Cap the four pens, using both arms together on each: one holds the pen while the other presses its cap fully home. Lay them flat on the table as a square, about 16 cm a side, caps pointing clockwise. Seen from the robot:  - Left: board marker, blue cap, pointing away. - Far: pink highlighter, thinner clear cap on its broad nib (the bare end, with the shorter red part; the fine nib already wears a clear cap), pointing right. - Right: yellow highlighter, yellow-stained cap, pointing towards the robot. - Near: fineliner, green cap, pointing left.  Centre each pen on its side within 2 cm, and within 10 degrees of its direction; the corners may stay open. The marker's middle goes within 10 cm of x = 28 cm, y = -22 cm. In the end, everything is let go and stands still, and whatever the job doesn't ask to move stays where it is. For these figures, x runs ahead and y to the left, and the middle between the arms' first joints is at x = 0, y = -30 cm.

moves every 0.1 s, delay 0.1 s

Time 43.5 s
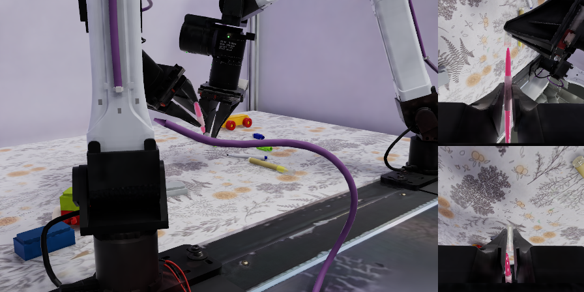C514 R496553460482598502596518479010 L492540442554568550554427542010

R497498500
R497499500
R498499500
hold
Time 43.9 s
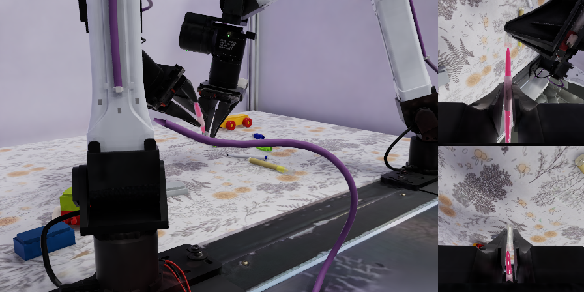C514 R495553460480598502596520479010 L492540442554568550554427542010

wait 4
R500500499
R499499498
R498497495
R498496493
R498494492
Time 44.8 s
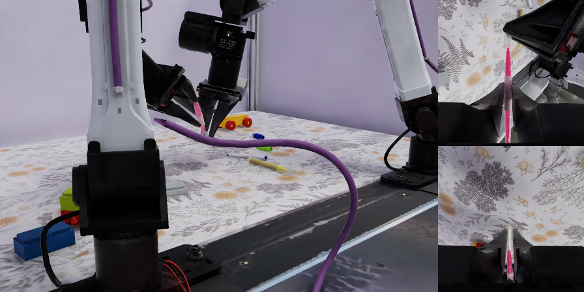C514 R495552459480598502596520480010 L492540442554568550554427542010

R498492491
R498490490
R497488488
R496486486 L500499502
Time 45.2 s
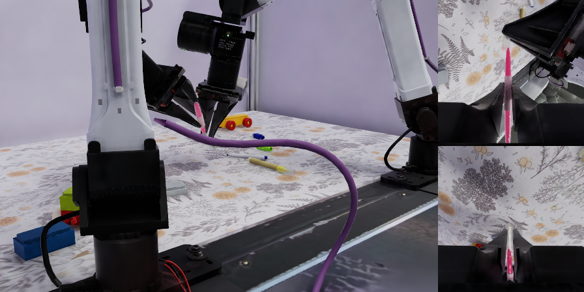C514 R495553458481598505596520479010 L492540441554568549553427543010

R496484484 L499499502
R495482482497498502490 L499498503
R495481479496498502490 L499498503
R491474466491495505490 L495499510505499503491
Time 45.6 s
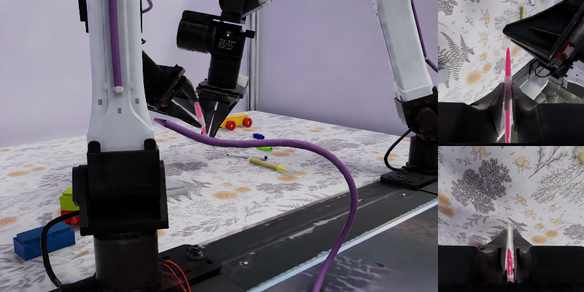C514 R495553458482598508596519479010 L492540441554568549553427543010

R487468454486493508490 L490501517508498506491
R484462442480490511490 L485501524510496509491
R481455430476487513490 L480502530513495512491
R480453425473485514490 L478502534514494513491
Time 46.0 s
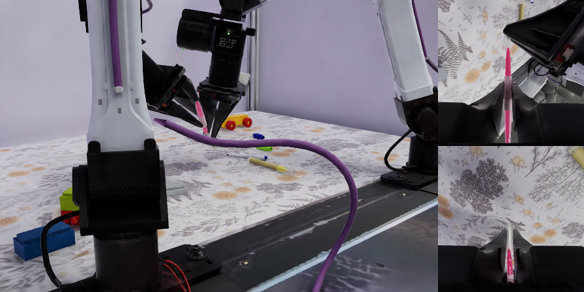C514 R496552457484598510596518477010 L493540440556568548552427543010

R479450420471484515490 L476502537515493514491
R478450421472484515490 L476502537515494514491
R478450422472484515490 L477502537515494514491
R482462442480487512490 L485501526511496510491
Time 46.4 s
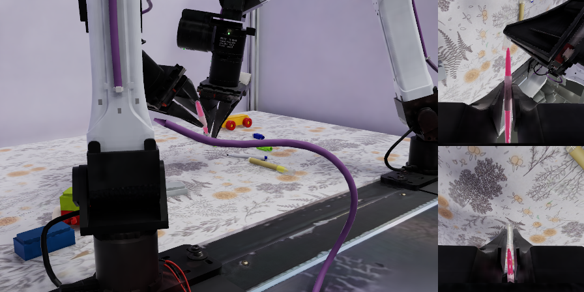C514 R496552457485598510596517476010 L493540440556568548552426543010

R485473463488491508490 L492501515507498506491
R487477470490493507490 L494500511505499504491
R489480477493494506490 L496500507504499503491
R488480476492494506490 L496500507504499503491
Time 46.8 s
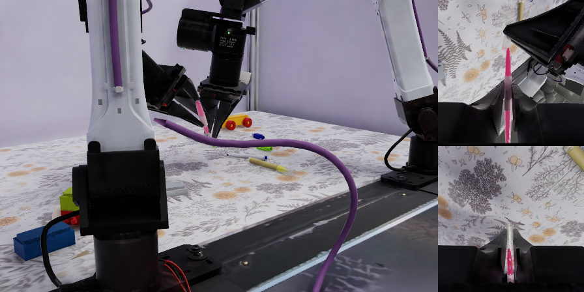C514 R497552457485598511596517476010 L493540440556567548552426543010

R488480475492494506490 L495501508504499504491
R488480475491494506490 L494501508504499504491
R488480475491494506490 L494501508504499504491
R488480475491494506490 L494501508504499504491
R488480475491494506490 L495501508504499504491
R488480475491494506490 L495501508504499504491
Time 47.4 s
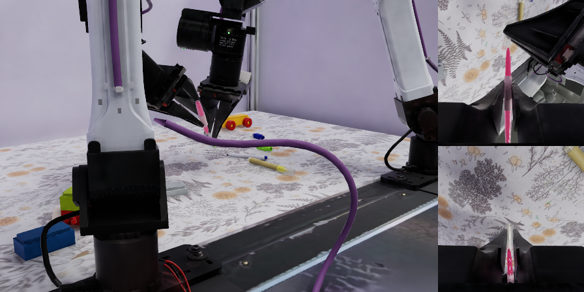C514 R497552457485598511596517477010 L493540440557567548552426543010

R487481475491494506490 L494501508504498504491
R486482475491494507490 L493502508504498505491
R486482476491494507490 L493502508503498505491
R486483476491495507490 L493502508503498505491
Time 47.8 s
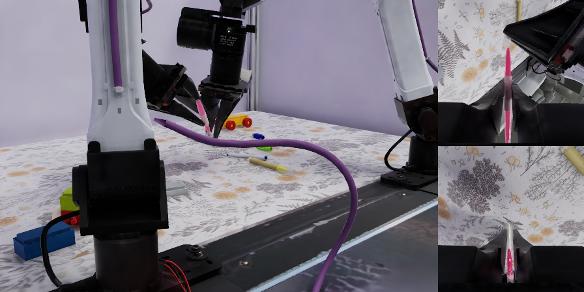C514 R497551457486598512596516477010 L494539440558567547551425543010

R485483476491494507490 L493502508503498505491
R486484479491494507490 L493502508503498505491
R486486483491495507490 L493502508504498505491
R487490489490495507490 L493502508503498505491
R487493496490495507490 L493502508503498505491
R488496502490495507490 L492502508503498505491
R489500507491496507490 L492503508503498505491
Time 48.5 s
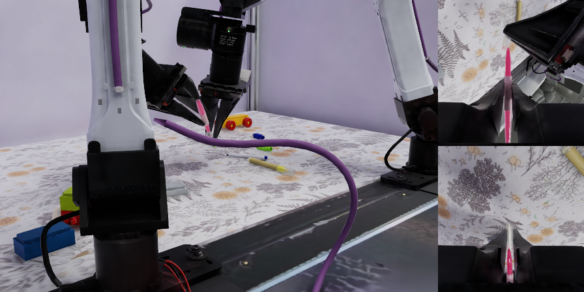C514 R497551457486598511596516478010 L494539440558567547551425543010

R491503508492496506490 L494503506502498504491
R494506508493496504490 L497504502
R499508509495497501490 L500502499
R504511511497498499490 L502501496
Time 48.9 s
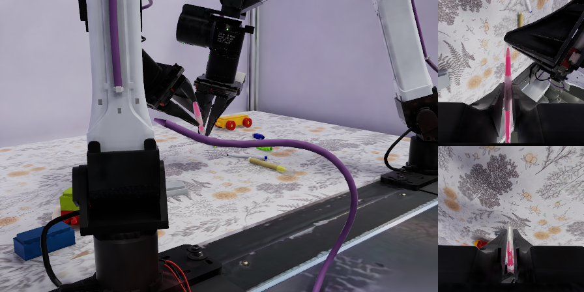C514 R493550458478597504595522480010 L491540443552568552555427541010

R505512511498500498490 L504501495498501498491
R505512509498500497490 L504501494498502497491
R506512508498501497490 L505501494498502497491
R506512509498501497490 L504501494498501498491
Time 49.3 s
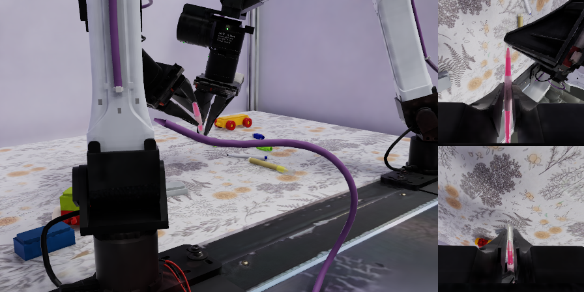C514 R493549458477597503595523482010 L491540443552568552555427540010

R506512509499501497490 L504501494498502498491
R506511508499501497490 L504501494498501498491
R504510504 L503501495
R502508501 L502501496
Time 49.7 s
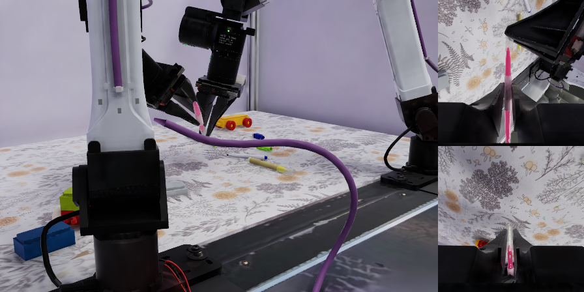C514 R494550460477597502595523480010 L492540443553567552554426540010

R501506500 L501501497
R500505500 L500501497
R500504500 L500501498
hold
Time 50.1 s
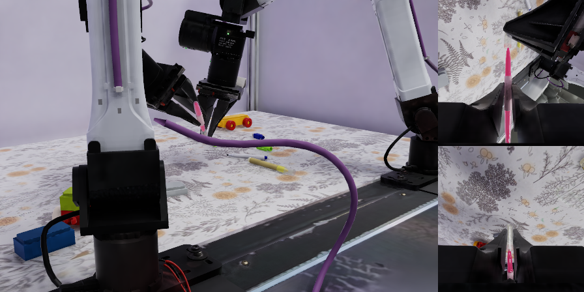C514 R494552461479598502596521481010 L492540442554568551554426541010

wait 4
R500498499
R500497498
R499496497
R499496496
R499495495
R499495494
R499494494
R499494493
R499494493
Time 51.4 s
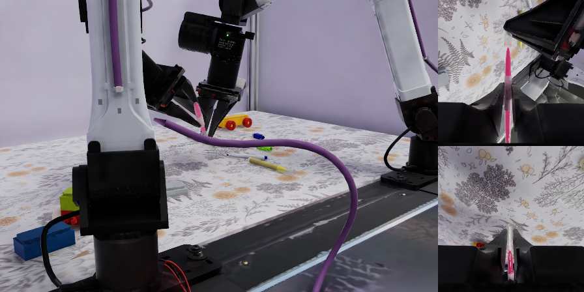C514 R494552460479598502596521481010 L492540442554568550554427542010

R499493494
R499493494
R499493494
R498493495
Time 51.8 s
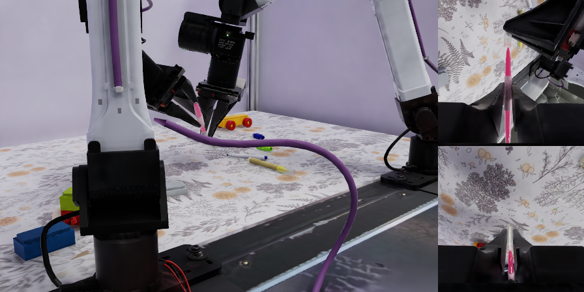C514 R494552460479598501596520480010 L492540442554568550554427542010

R499494497
R498493500
R498493501
R498494501
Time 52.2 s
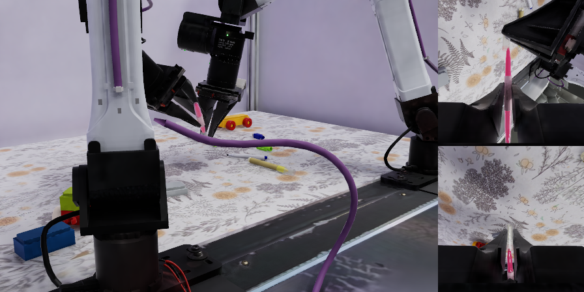C514 R494552459480598501596520480010 L492540442554568550554427541010

R498495500
R499497500
R499497500
R499497500
R499497500
R499498500
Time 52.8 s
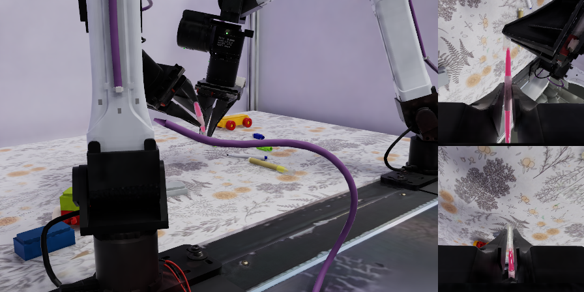C514 R494552459480598502596520480010 L492540442554568550554427541010

hold
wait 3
R500498497
R501496492
R501494490
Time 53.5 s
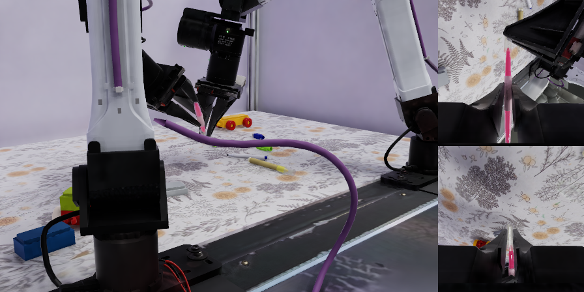C514 R494551458479598502596521480010 L492540442554568550554427541010

R500493489
R499493490
R500495492
R499495492
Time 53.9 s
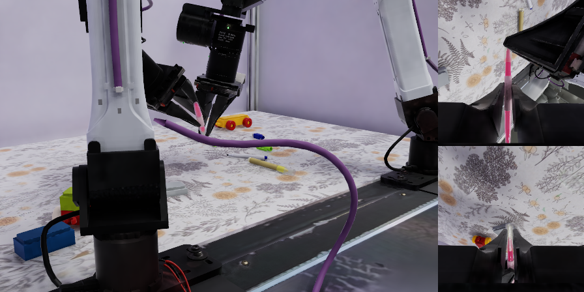C514 R494549455479598501596521481010 L492540442553568550554427542010

R500495492
R496489480496498502490 L496501507503499502491
R494484470491496504490 L492502513505498505491
R492478460487494506490 L488502520507497507491
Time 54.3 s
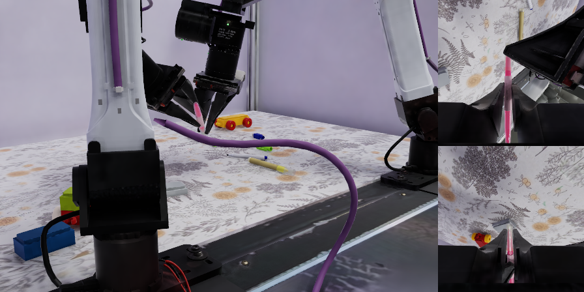C514 R494548453479598502596521481010 L492540442553568551554427542010

R490473450482492508490 L484503526510495510491
R489470445480490509490 L481503529511495511491
R488467440478489510490 L479502532512494512491
R488468442479489510490 L479502531512494512491
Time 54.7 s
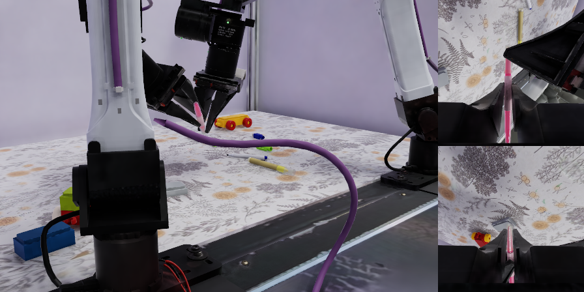C514 R494547452479598502596521481010 L492540442553568551554427541010

R489470445479489510490 L481502531511494511491
R493482465487494506490 L489501519507497507491
R497493485495498503490 L496501508503499502491
R498496492498499501490 L499500504501500501491
R500500499500500500490 L501500500500500500491
hold
R500500497
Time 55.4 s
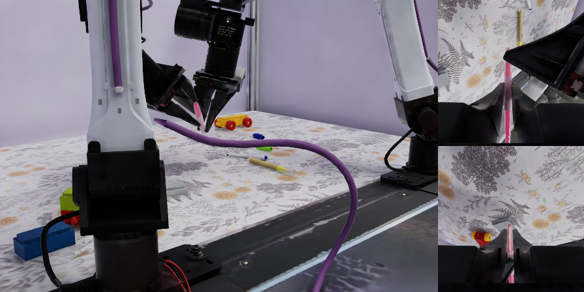C514 R494546451479598502596521480010 L492540442553568551554427541010

R500499497
R500499497
R500499497
R500499497
R500499497
R500499497
R500499497
R500499497
R500499497
R500500498
R500500498
R500500498
R500500498
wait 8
R500500499500500500525
R500499498500500500525
R500499499500500500523
R501502506 L502499498
R504488511503502498500 L503499497498502498491
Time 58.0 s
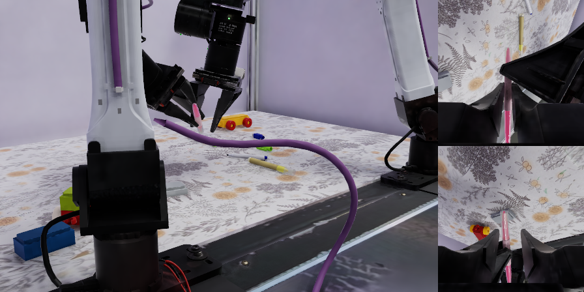C514 R493545448478597498596522482034 L491540443551568553555427541010

R507471511503502498500 L503499496498502498491
R516463522507495500500 L503499496498501498491
R527463534511488502500 L503499497498501498491
R542490555518478502500 L506502503504508502491
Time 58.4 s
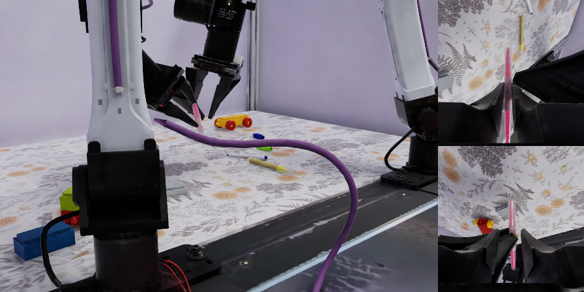C514 R492539448476597498596524482034 L491540443551568552555427541010

R548515571525470501500 L507506509510515507491
R553541579530464496506 L511511520521526515491
R546550581534460496506 L514516531529535522491
R539550583536458495507 L514516539537540526491
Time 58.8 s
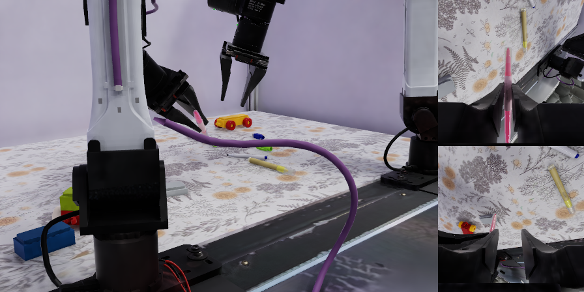C514 R508537466471595508596528509037 L493543443553569549564429530010

R537547584538457495500 L513515544542543529491
R531537578536461494500 L510515545545543530491
R526531571534466493500 L509515547547543530491
R517521557528473494500 L509517548548543530491
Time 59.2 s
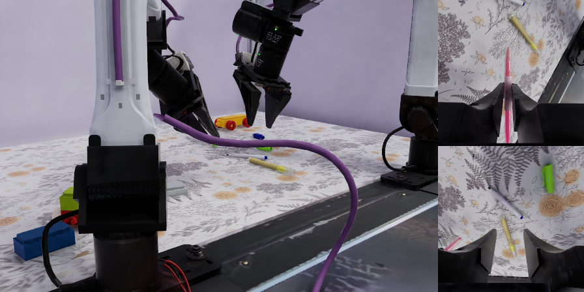C514 R521551485470593522586517548042 L499550452558566548581444480010

R512515546523479495500 L509519549549543531491
R507509533517487496500 L507526543542536526491
R505505524512493497500 L505532537536528521491
R505504517509497497500 L501527528525518514491
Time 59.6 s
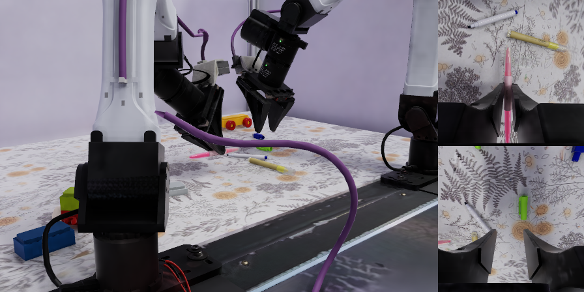C514 R524555495466589530575506566042 L502559461561563548573479435010

R506506513506499497500 L500521520518510508491
R507506512505500497500 L500513512511506505491
R507506511505501498500 L501510508508503503491
R506506510504501498500 L501508506505502502491
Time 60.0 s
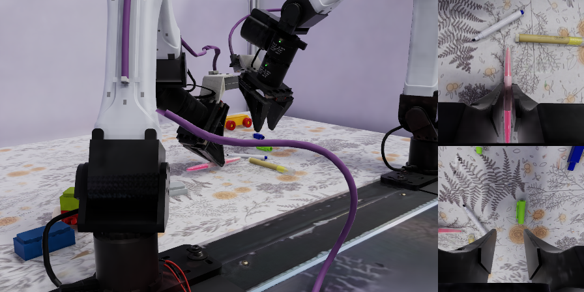C514 R524555497466588532573503569042 L501564465561561551567495426010

R505505507503501498500 L501508504504502501491
R501502504 L501508502502502501491
L501508501
L501507501
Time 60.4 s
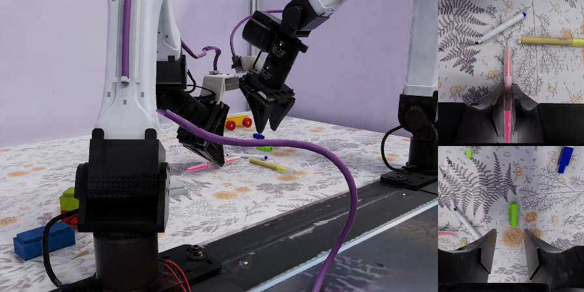C514 R525556499467587536573499568042 L501565466561560552566497425010

R500502498 L501507501
R500502498 L501506501
R500502498 L501504500
R500502498 L501503499
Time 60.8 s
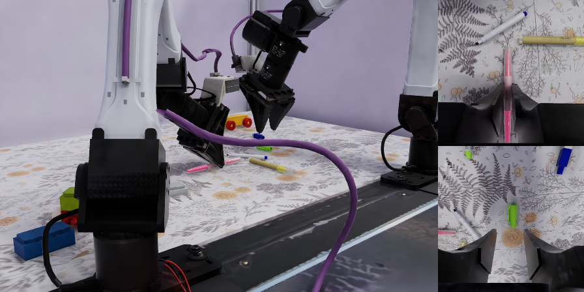C514 R525556500467587536573499568042 L501566467561560552566498425010

R500502498 L501503498
R500502498 L501503497
R500502498 L501504497
R500502498 L501503497
R500502498 L501503497
L500503497
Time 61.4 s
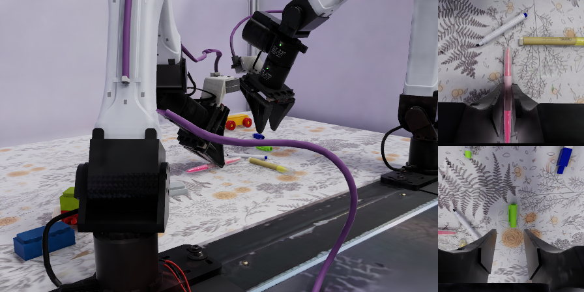C514 R525556500467587536573499568042 L501566468562559553565500424010

L500503497
L500503497
L500503497
L500503497
L500503497
L500503497
L500503497
L500503497
L500503497
L500503497499499500525
R500499500 L500503497499499500525
L500503497499499500523
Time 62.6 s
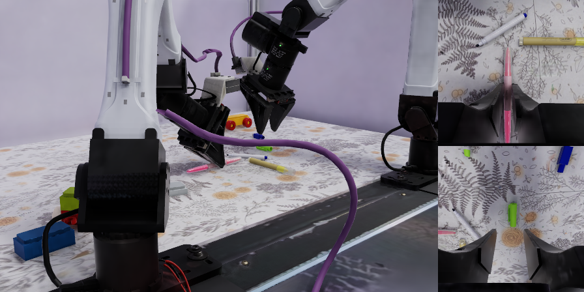C514 R525556499468588536573499568042 L502566468562558553565500424021

L499503497
R498504503 L499486497
R496509507499500501500 L499470497
R493517512499501501490 L498449495
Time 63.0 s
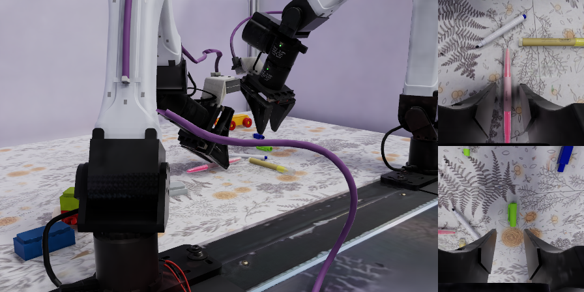C514 R525556499468588536573499568042 L502566468562558553565500424033

R490522518500501502490 L498428497
R490519517501501503492 L494415492504499501500
R490515513502500504500 L490407488509498501500
R492508509503499504500 L488419475509498501507
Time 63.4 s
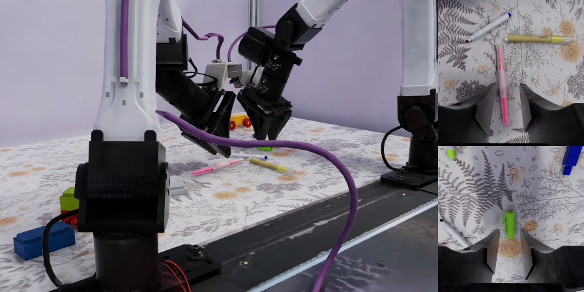C514 R525564502471590533575499566033 L503556461562563546564492424033

R494507506503499504500 L486434466508499501507
R496506505502499503500 L485454466507499501508
R497506504 L484468468505499500500
R497504504 L488472479506499500500
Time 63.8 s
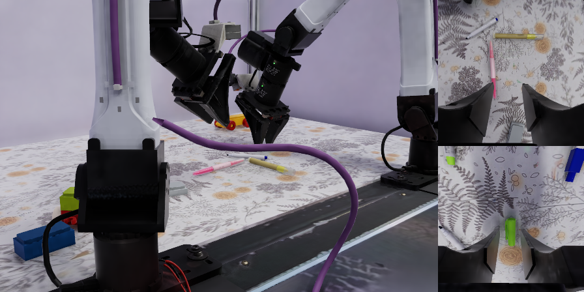C514 R524566502469589534575500566033 L501541450561563548565495424041

R498503504 L491471487508500499500
R499502504 L494471497509500499500
R499502503 L495472503510500499500
R500502503 L496474507510500499500
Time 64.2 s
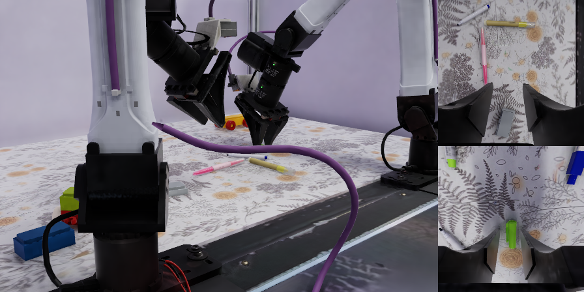C514 R523566503468588535575501566033 L499540443561564547565493425042

R500501502 L496475508510500499500
L496475509510500499500
L496475509510500499500
L497476509510500499500
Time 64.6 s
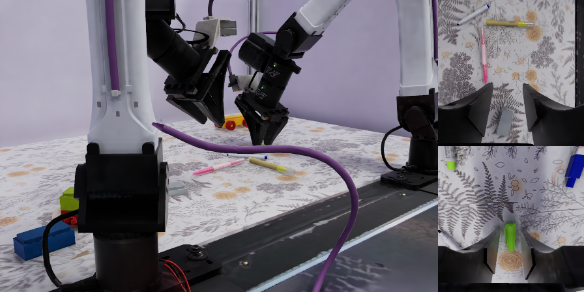C514 R523567504467588535574501567033 L499539443561564547565493425042

L498480509508500499500
L500486508506501500500
L500492508504501500500
L499495507
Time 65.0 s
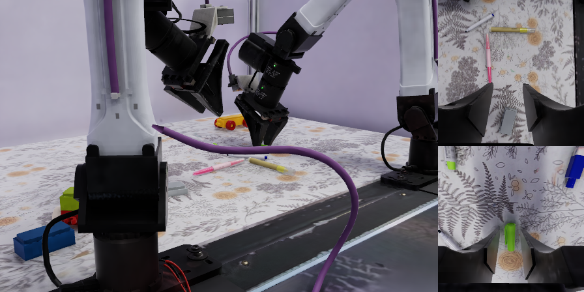C514 R523567504467588535574501567033 L498535443562561551565497424042

L499497506
L499500503
L500502501
L500503500
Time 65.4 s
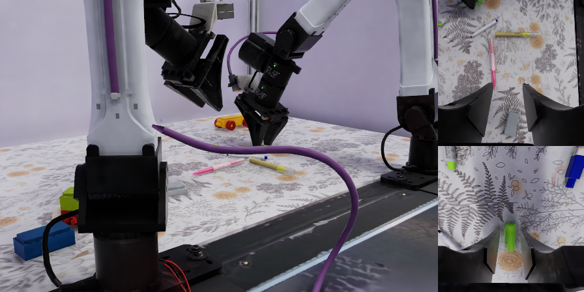C514 R523567504467588535574501567033 L498533445562559552565500424042

L500503500
L500503500
L500504500
L500503499
L500502499
hold
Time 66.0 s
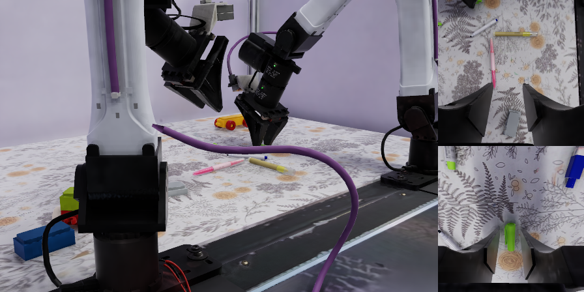C514 R523567504467588535574501567032 L498533445562559552565499424042

hold
R501500500500500499467
R501500500500500499467
R500500499500500499478
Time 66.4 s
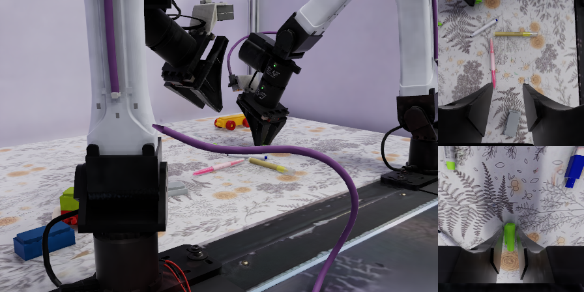C514 R523567504467588535574501567018 L498533445562559552565499424042

R500500499500500500487
R500500499500500500487
R500500499500500500487
R500486499
R500471499
R497459497500497499490
R491447497500493500490
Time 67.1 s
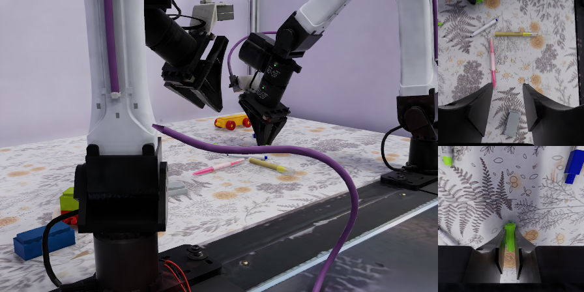C514 R524566503470589534574500567014 L498533445562559552565499424042

R473451488501478500490
R461463476500463499490
R453479462498449497490
R450491455497443496490
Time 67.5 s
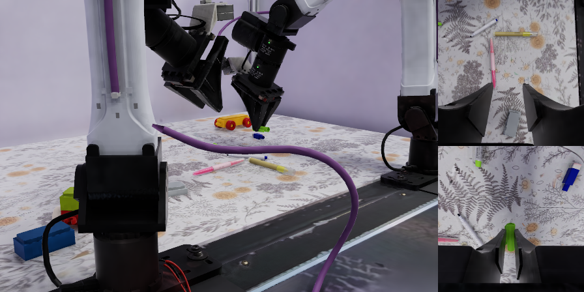C514 R519555500466590528562499579014 L498533445562559552565499424042

R450498455497440497490
R450498456498440499490
R447494456498439503490
R445492455498438507490
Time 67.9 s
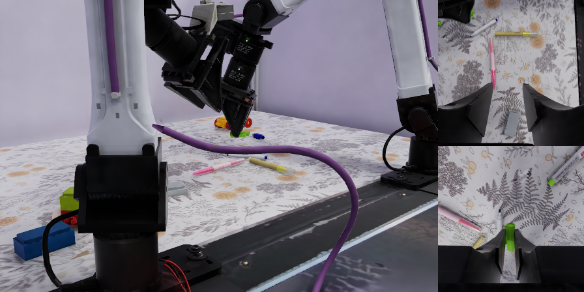C514 R506557488463593504513501599014 L498534445562559552565499424042

R445493454497438509490
R447495452496438511490
R457508459496449511490
R467519466496460510490
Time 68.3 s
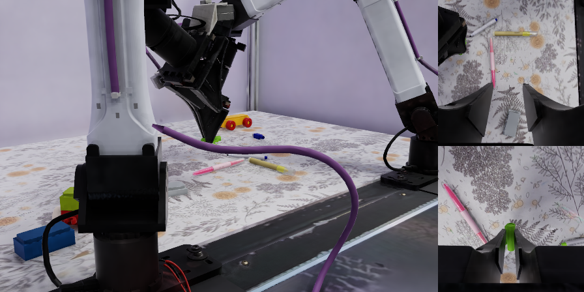C514 R491558477463591480459503591014 L498534445562559552565499424042

R481520477497475507490
R484514486498485507490
R485505491498491508490
R487501492498493507490
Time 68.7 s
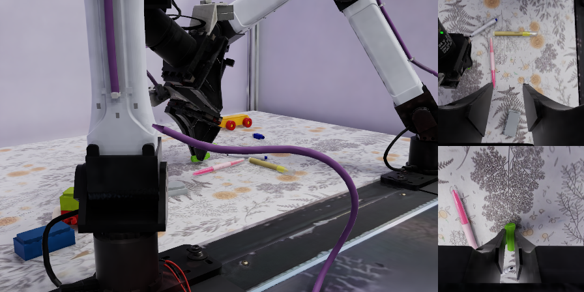C514 R487566472467589470439504579014 L498534445562559552565499424042

R490501491498495506490
R491500491498495504490
R492500491498496504490
R492498491497496504490
